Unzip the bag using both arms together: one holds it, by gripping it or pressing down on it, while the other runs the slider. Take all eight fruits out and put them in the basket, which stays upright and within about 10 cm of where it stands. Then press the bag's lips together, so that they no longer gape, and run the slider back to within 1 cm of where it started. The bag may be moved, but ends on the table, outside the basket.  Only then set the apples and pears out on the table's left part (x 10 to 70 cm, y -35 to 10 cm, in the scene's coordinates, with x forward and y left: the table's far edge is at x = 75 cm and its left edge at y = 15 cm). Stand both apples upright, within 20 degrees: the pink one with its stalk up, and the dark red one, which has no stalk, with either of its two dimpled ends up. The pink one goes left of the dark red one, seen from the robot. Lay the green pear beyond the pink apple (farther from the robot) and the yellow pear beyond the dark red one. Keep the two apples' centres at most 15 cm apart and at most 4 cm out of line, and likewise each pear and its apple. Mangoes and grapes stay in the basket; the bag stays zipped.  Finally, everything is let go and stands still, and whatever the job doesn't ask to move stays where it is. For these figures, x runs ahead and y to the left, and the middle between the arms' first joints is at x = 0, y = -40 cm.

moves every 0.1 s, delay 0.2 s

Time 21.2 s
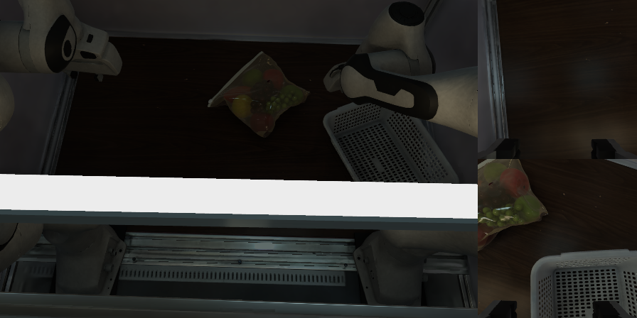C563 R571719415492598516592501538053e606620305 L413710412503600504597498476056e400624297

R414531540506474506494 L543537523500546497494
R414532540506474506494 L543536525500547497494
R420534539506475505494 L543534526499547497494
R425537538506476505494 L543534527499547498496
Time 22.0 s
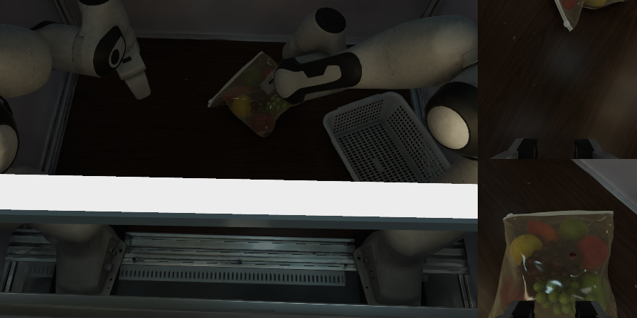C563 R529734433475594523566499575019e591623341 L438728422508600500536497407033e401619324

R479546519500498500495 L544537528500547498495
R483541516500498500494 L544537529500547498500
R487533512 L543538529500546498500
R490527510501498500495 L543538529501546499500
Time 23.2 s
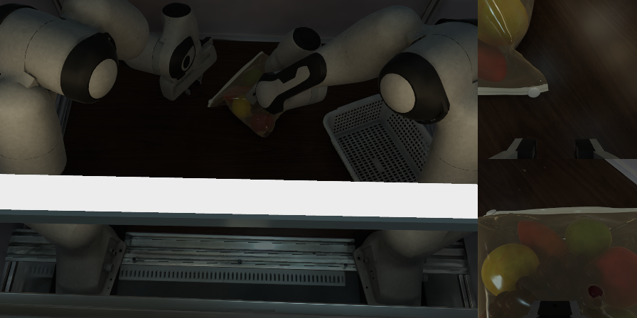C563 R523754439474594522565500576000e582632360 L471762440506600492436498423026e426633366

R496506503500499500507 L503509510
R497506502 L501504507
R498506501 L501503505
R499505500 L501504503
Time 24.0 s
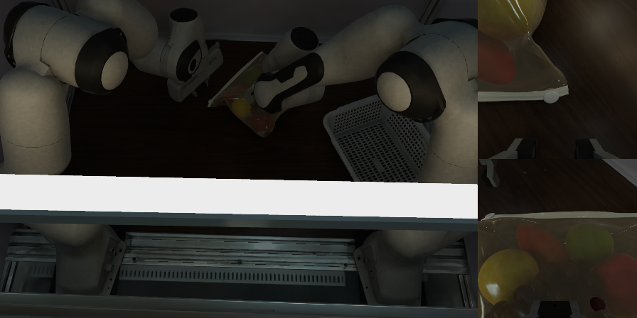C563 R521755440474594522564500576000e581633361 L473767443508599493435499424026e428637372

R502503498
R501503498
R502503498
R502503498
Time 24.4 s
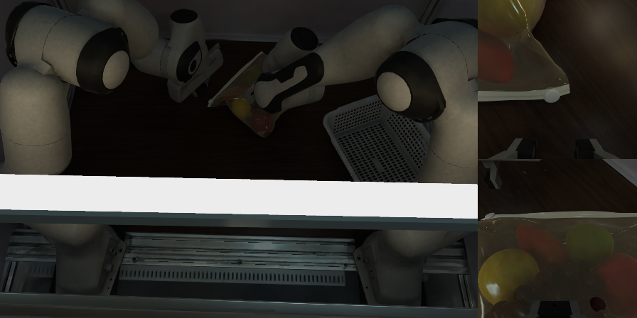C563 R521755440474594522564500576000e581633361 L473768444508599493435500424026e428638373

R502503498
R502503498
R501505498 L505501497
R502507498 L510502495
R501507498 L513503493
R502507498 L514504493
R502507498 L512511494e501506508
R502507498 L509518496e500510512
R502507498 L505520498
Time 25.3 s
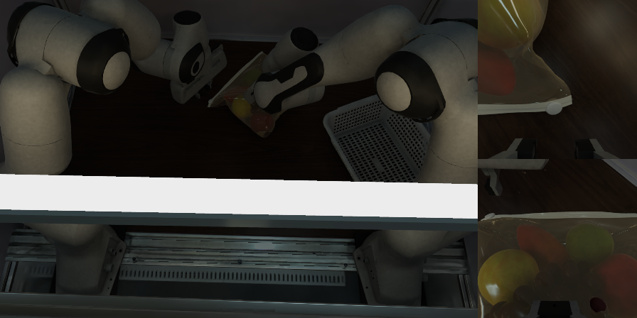C563 R521755440474594523564500576000e581634361 L477768442508599492433500425026e429638373

R502507498 L502520500
R502507498 L501517501
R502507498 L502515501
R502507498 L503510501
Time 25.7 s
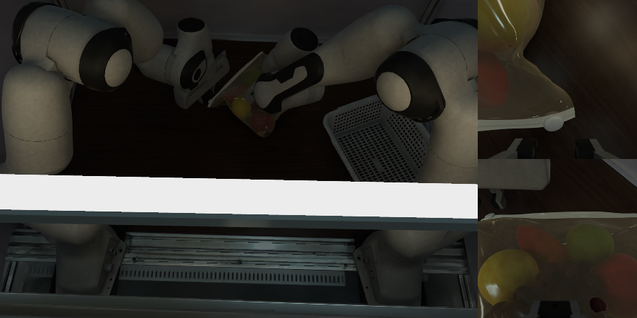C563 R521755440474594523564500576000e581634361 L477774441508599492433500426026e429641376

R502507498 L503506501e497505507
R502507498 L502503501e496503505
R502507498 L501502501
R502507498
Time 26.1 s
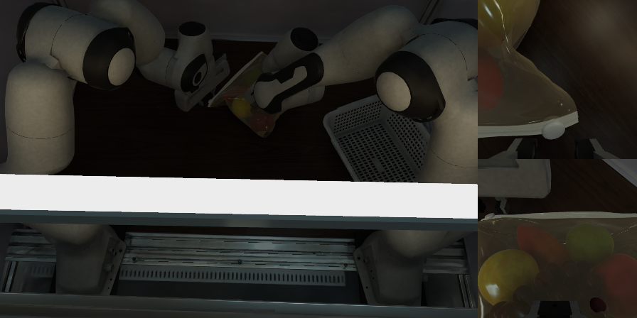C563 R521755440474594523564500576000e581634361 L478776441508599492433500426026e429642378

R502507498
R502507498 L501502500
R502507498
R502507498
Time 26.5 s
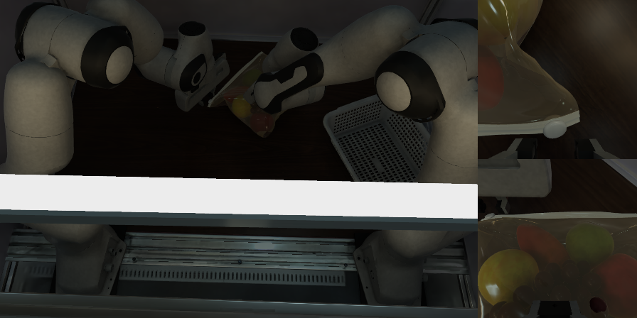C563 R521755440474594523564500576000e581634361 L478776441508599493435500424026e429642378

R502507498
R502507498
R502507498
R502507498
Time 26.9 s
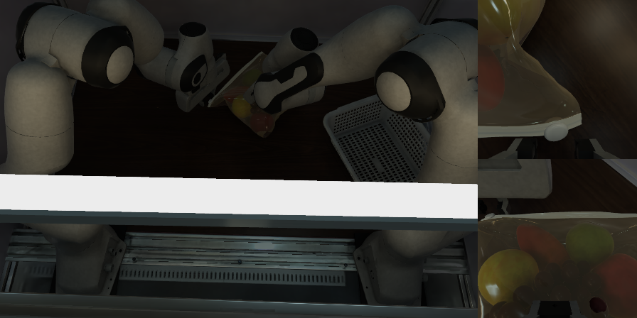C563 R521755440474594523564500576000e581634361 L478776441508599493435499424026e429643378

R499496496 L500499500500501500495
R497486494 L500499500500501500495
R489486488 L500499500500501500491
R481487482 L500500499500501500492
R483487484 L494499492500501500491
R491486490 L488499485500501500494
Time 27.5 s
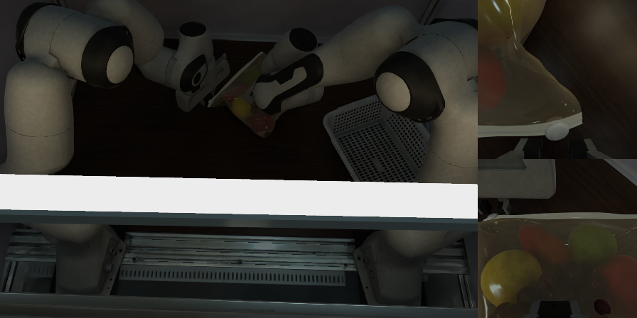C563 R518755438473594522564500577000e580634361 L478776441508599493435500424014e428643378

R500486497 L483499479500501500495e487489493
R505486501 L479498474499501501495e484487491
R506491502 L481498476499501501506
R504497500 L484498480
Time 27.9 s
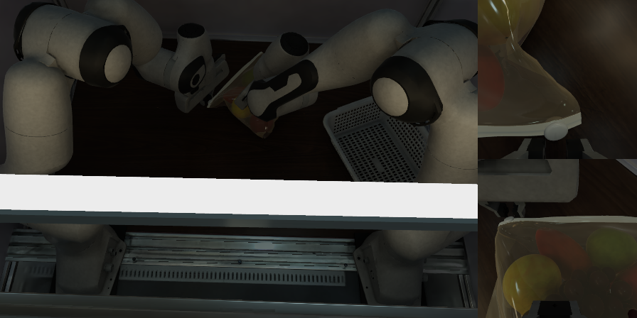C563 R515755436473594522563500578000e579634360 L477776439509599493435501424014e427642378

R503502499 L489498484
R502507498 L491498486
R501505499 L492498487
R501505499 L492498488
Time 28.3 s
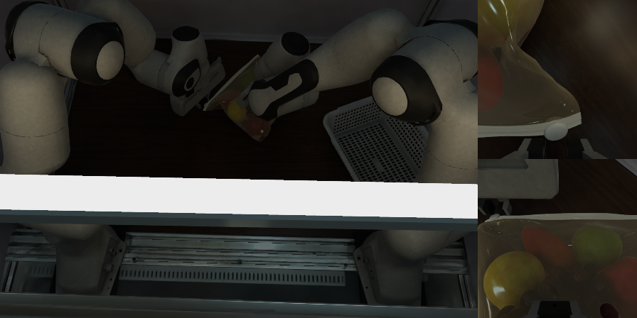C563 R516755436474594522564500577000e579634360 L475776437509599493434501424014e425641378

R501505499 L492498488
R502505499 L493498491
R503505500 L494498495
R504505501 L495498498
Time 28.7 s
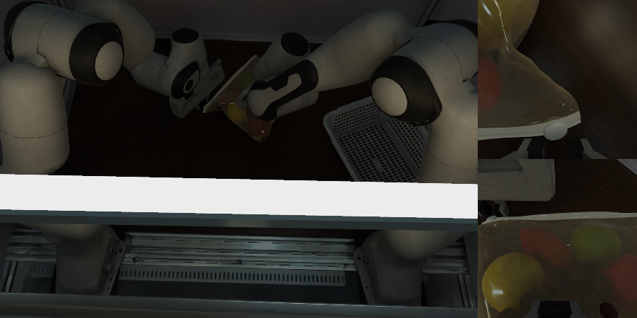C563 R515755435474594521564500577000e579634360 L474776435508599493434500424014e425640377

R505505501 L496499501
R505505502 L497499501
R506504502 L497499502
R506504502 L497499502
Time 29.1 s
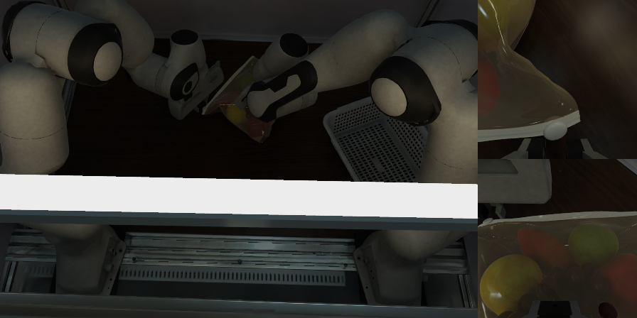C563 R515756435473594522564500577000e578634360 L474776434508599493434500425014e424640377

R506504502 L497499502
R506504502 L497499502
R506504502 L497499502
R506504502 L497499502
R506504502 L497499502
R506504502 L497499502
R506504502 L497499502
R506504502 L497499502
R506504502 L497499502
R506504502 L497499502
R506504502 L497499502
R506504502 L497499502
R506504502 L497499502
R506504502 L504498511
R506504502 L510497520500499501500
R506504502 L518496530
R506504502 L525496539
R506505501 L533497545500497500500
R505505500 L538499547500497500500
R505505499 L540500548500496500500
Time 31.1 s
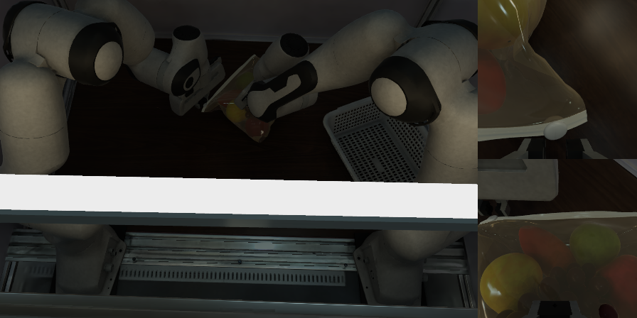C563 R515755436473594523564500577000e578634360 L475775439507599493434499425014e425641378

R505505499 L541500549499496500500
R505505499 L541500549499496500500
R505505499 L541500549500497500500
R505505499 L541500549500497500500
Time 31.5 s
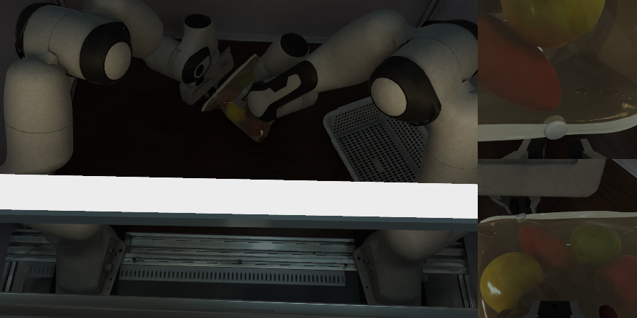C563 R515755436473594523564500577000e578634360 L483774448507599492435499424014e428646382

R505505499 L540501548500497500500
R505505499 L540501548500496500500
R505505499 L540501548500496500500
R505505499 L540501548500496500500
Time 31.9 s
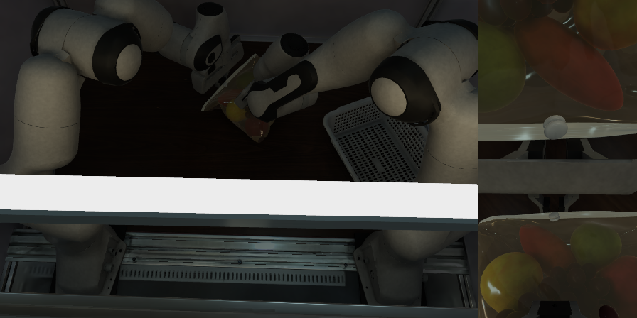C563 R515755436473594523564500577000e578634360 L491773458508599492435499424014e431652386

R505505499 L539501548500497501500
R505505499 L539502548500497501500
R505505499 L539502548500497501500
R505505499 L536502545501497500500
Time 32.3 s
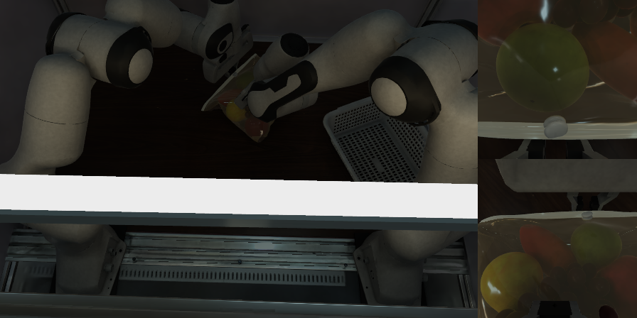C563 R515755436473594523564500577000e578634360 L499772467508599492437499423014e435660390

R505505499 L533502542501497500500
R505505499 L529503536
R505505499 L526503531
R505505499 L523504528
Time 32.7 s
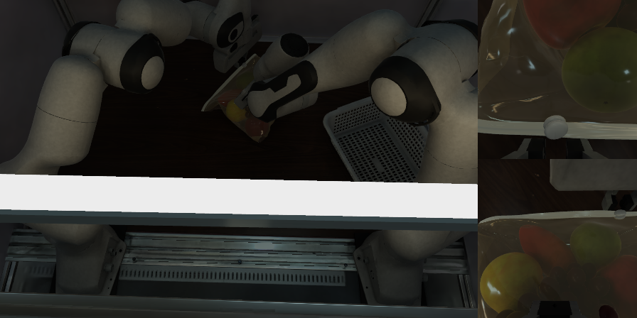C563 R515755436473594523564500577000e578634360 L506772476508599492438499422014e439669393

R505505499 L522504526
R505505499 L518504521
R505505499 L515504516
R505505499 L512504512
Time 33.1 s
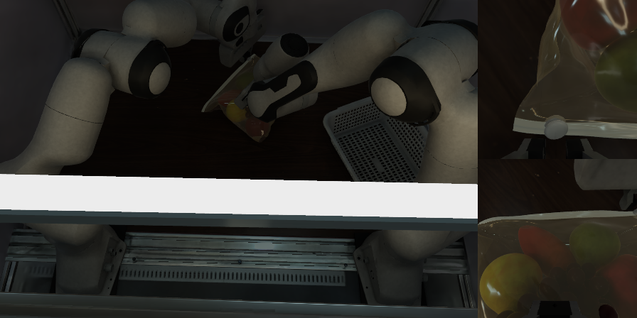C563 R515755436473594523564500577000e578634360 L509771480509599492438499421014e441675394

R505505499 L511503510
R506505499 L511503509
R506505499 L510503508
R506505499 L511501508
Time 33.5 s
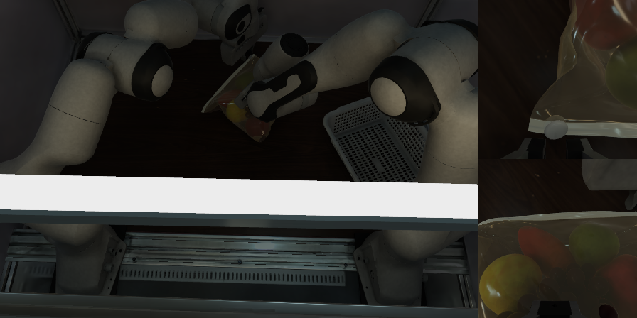C563 R515755436473594523564500577000e578634360 L510772482508599492439499421014e442678395

R505504499 L511498507
R505504498 L510497506
R505504498 L508498504
R505504499 L507498502
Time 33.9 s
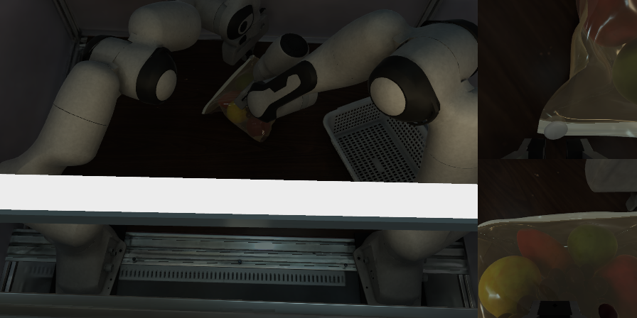C563 R515756436473594523564500577000e578634360 L511773483506600493438498421014e443680395

R505504498 L506498502
R505504498 L505498502
R505504498 L504498501
R504504498 L503498501
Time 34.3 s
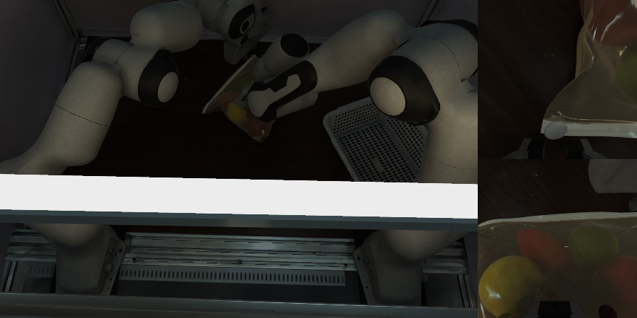C563 R515756436473594523564500577000e578634360 L512773483507600493438498422014e444681395

R504504498 L502498501
R504504498 L502498501
R504504498 L502498501
R504504498 L502498501
R504504498 L502498501
R504504498 L502498501
R504503498 L502498501
R504503497 L501498501
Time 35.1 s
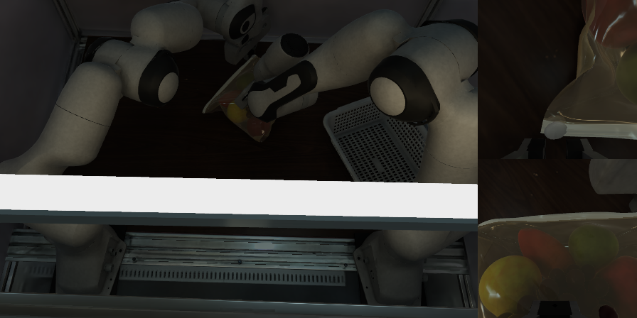C563 R515756436473594523564500577000e578634360 L512773483507599493439499421014e444682395

R504503497
R504503497 L499498500
R503503497 L499498500
R503503497 L498498500
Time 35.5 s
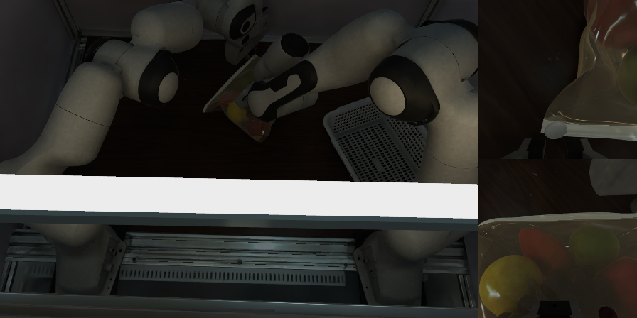C563 R515756436473594523564500576000e578634360 L513773483508599493439500421014e444682395

R503486497499500499490 L498498500499500500490
R504469497 L498498500
R522453493498497498500 L498498500
R540439490498494497500 L498498500
R563439485498489496500 L488498499500492501490
R578446479498487496500 L478498498500485501490
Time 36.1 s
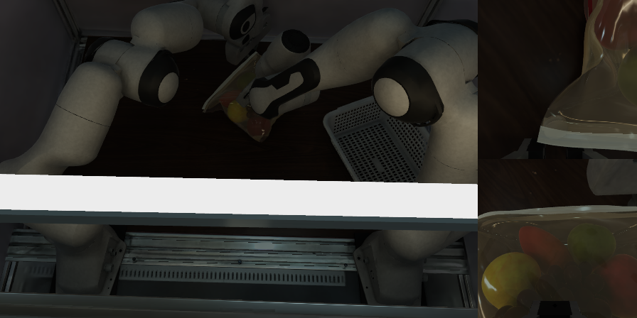C563 R519751436476595520563500577000e582631356 L513773483508599493439500421014e443681395

R586455474498485496500 L464498494500474501490
R587462470498485496500 L452497490500467501490
R580466470498485497500 L444497483500463502490
R573468472499486498500 L439497477499462502490
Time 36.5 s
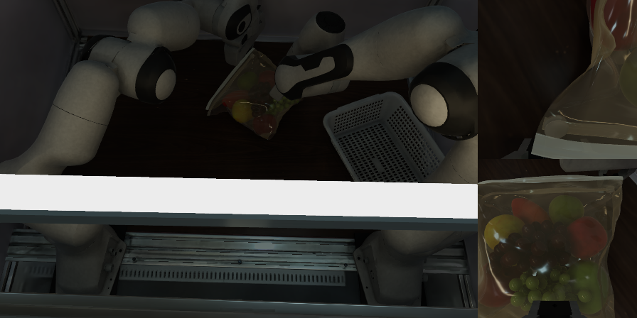C563 R544742433480597513553500585000e592623345 L508773484511599495458500409014e441677395

R555471476500489499500 L438497470499461503490
R539474480500491500500 L439496465498461503490
R519478485501493501500 L442495459499461503490
R506481489501495502500 L445494455499461503490
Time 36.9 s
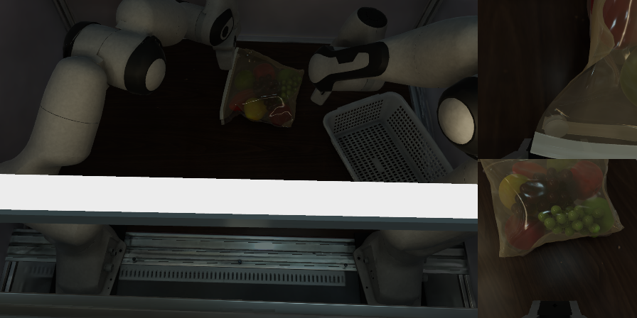C563 R565738427483598508544500590000e599620334 L495774481513599499497500400014e437666392

R499484492501496502500 L451494450499460503490
R497485494501497502500 L456493446499460503490
R497486495502498502500 L464493442500460502490
R497486495502498502500 L469492439500460502490
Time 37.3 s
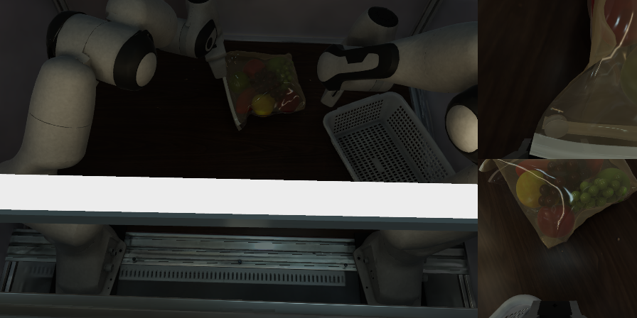C563 R567737426483598507542501591000e600619330 L483774472512599503537498407014e436655386

R497487495502498502500 L475492437500460502490
R497490495 L479492437500460502490
R498494497 L485492440500462502490
R499499498 L488492443500463502490
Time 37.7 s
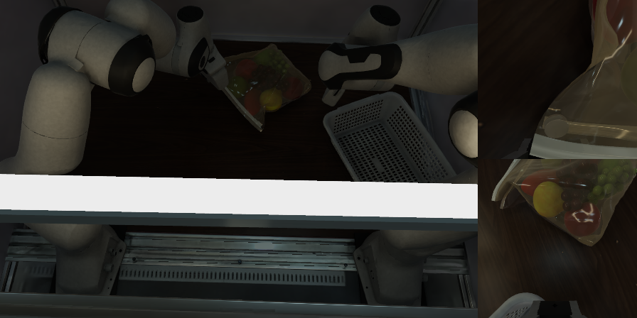C563 R567733425482598508540500592000e601619328 L478774458509599507572498430014e438647377

L490493453500470501490
R500503501 L491493462500476501490
R499502502 L489493475501485501490
R499502503 L489493485501492501490
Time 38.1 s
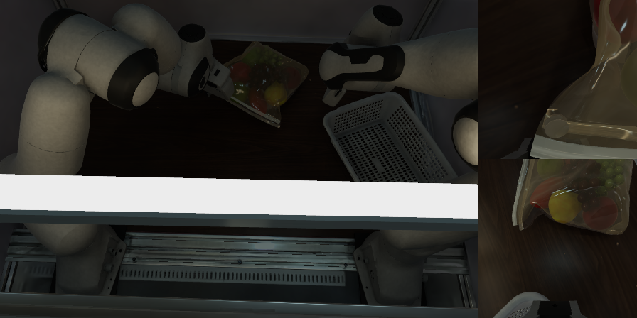C563 R566733424481598509540500592000e601619326 L478774444506599508590499457014e441642369

R499502503 L489494491501496501490
R499502503 L489494494
R500502503 L490495495e493493496
R500502503 L491495495
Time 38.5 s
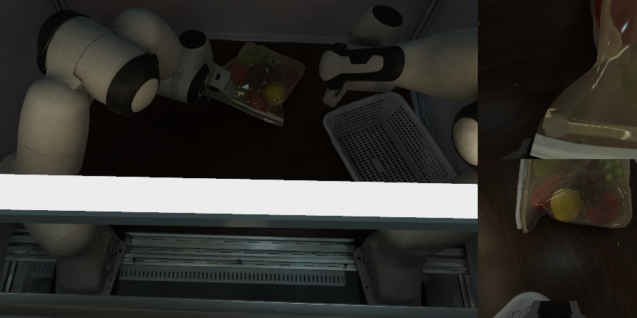C563 R566733424481598509540500592000e601619326 L477773442505599509593499463014e441640366

R500501503 L493495496
R499501503 L494496497
R499500503 L497497499
R499500503
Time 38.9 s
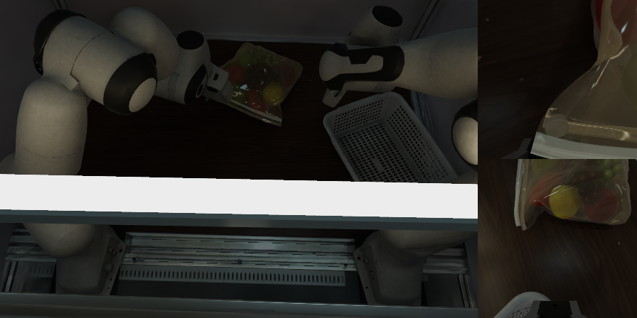C563 R566733424481598508540500592000e601619326 L475772441504599510593499464014e440639366

R500500503
hold
hold
hold
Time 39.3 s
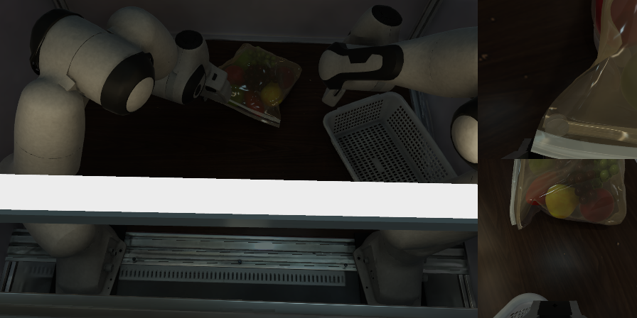C563 R566733425481598509540500592000e601619327 L474772441504599510593500464014e440638365

L501501501
L501501501
L501501501
L501501501
hold
R500500499500500500540 L501501501500500499514
R500500499500500500540 L501501501500500500514
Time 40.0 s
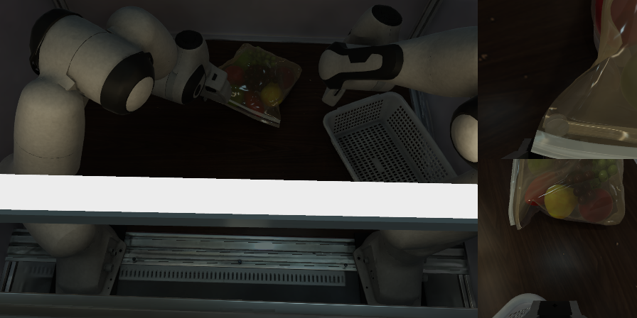C563 R566733425481598509540500592000e601619327 L474772441504599510593500464014e439638365

R500500499500500500540 L501501501500501500513
R500500499500500500533
R500500499500500500517
R500499499500500500508
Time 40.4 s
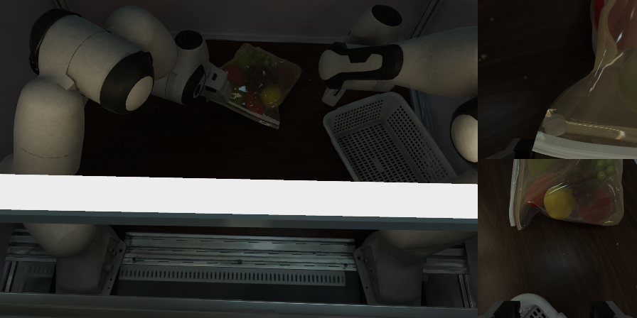C563 R566733425481598509540500592056e601619327 L475772441504599510593500464027e439638366

hold
hold
hold
hold
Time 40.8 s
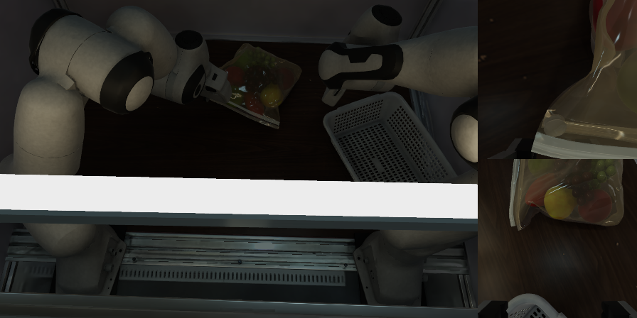C563 R566733425481598509540500592064e601619327 L475772441504599510593500463027e439638366

hold
L497500494503503498500
L493499488507506497500
L499499483512506495500
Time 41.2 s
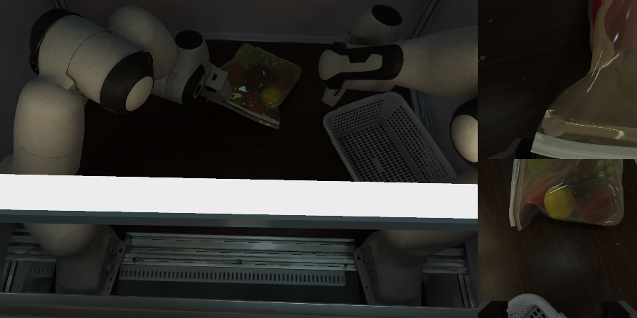C563 R566733425481598509540500592064e601619327 L475772441504599510593500462027e439638366

L506497477515505493500
L517495477517503492500
L524493478517501492500
L521494490514500493500
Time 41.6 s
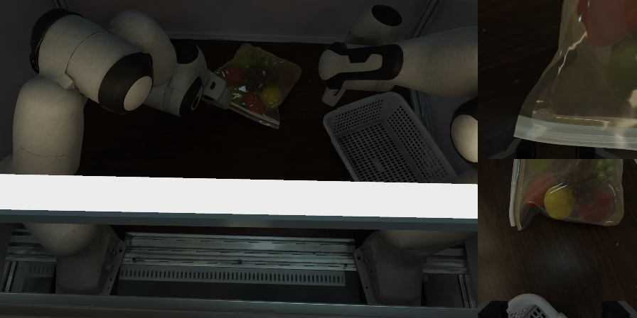C563 R566733425481598509540500592064e601619327 L478773438511596524590500456027e440639366

L516496500511499495500
L511499510508498496500
L509501515507497497500
L506494513506497497500
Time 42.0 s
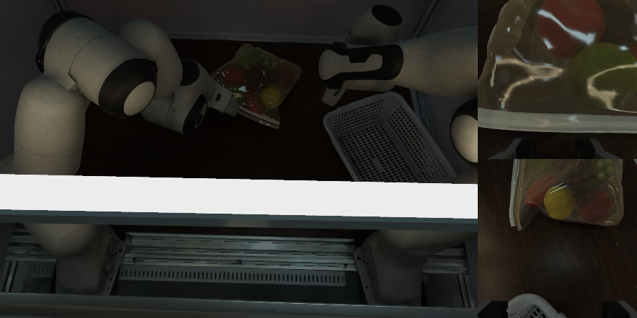C563 R566733425481598509540500592064e601619327 L484771436518592535589500454027e442639365

L504487510505497497500
L501480506504497497500
L500474505504497497500
L502463506505497497500
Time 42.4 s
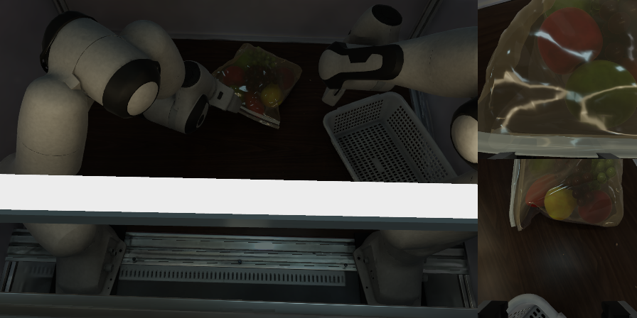C563 R566733425481598509540499592064e601619327 L485769439520590539589500454027e442640365

L503455506506497497500
L506449506506498497500
L508447506505499497500
L510444509505499496500
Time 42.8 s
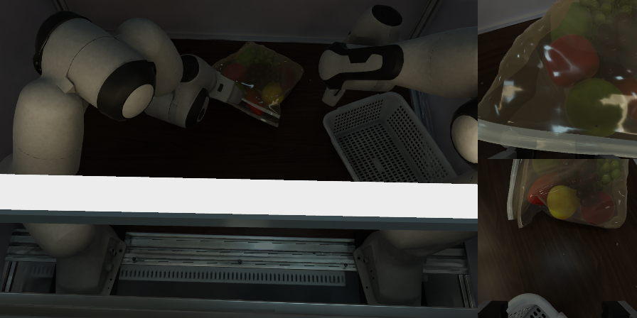C563 R566733425481598509540500592064e601619327 L487759443522586545590501455027e441636361

L511442514505499496500
L515439523506499496500
L519437531506499496500
L523440541506499496500
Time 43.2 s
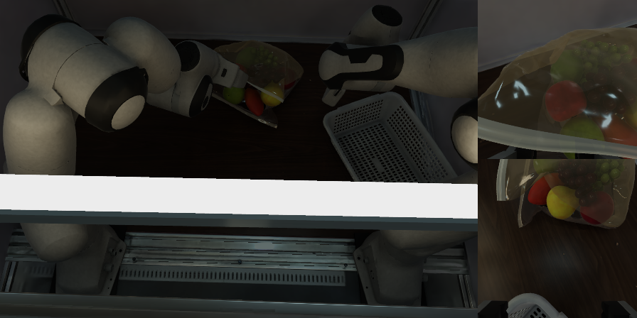C563 R566733424481598509540500592064e601619326 L491742449525581553590501456027e439632354

L526444548505499496500
L527453555506499496500
L528460561507499497500
L527474562505499498500
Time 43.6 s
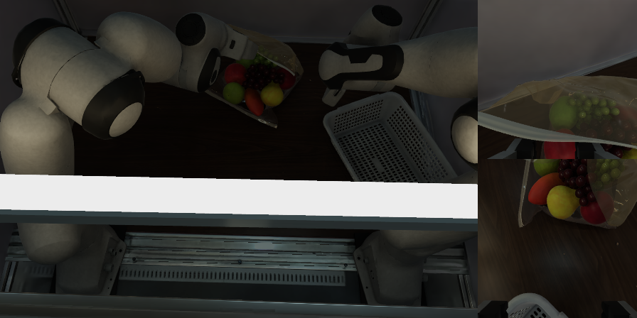C563 R566733424481598509540500592064e601619326 L499723461530575559590500455027e439632352

L527484562503499499500
L525493554502499499500
L522497547
L520500539
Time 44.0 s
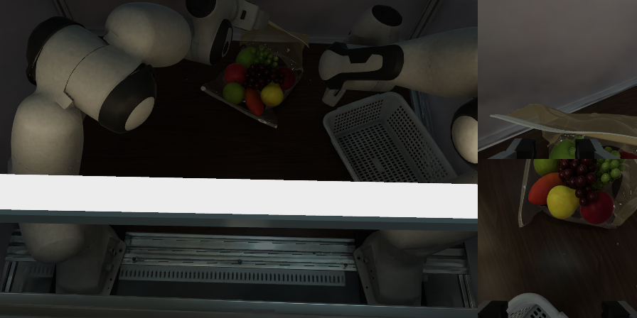C563 R566733424481598509540500592064e601619326 L506715478531571564590500456027e443636357

L518500534500500499500
L504503514498502500500
L490505495496505501500
L468510470492510504500
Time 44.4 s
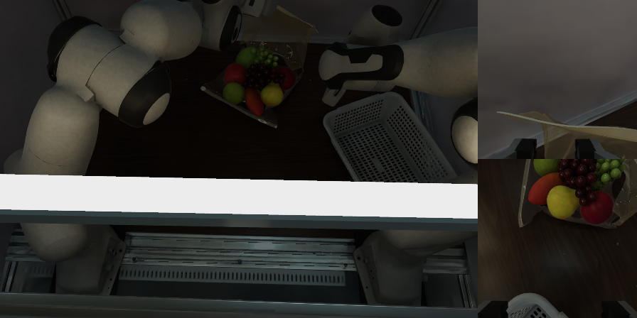C563 R566733424481598509540500592064e601619326 L510714487531570565589501455027e445640363

L451511449489513506500
L437509431487516508500
L430507419486518508500
R488503507501501498500 L428506411485520508500
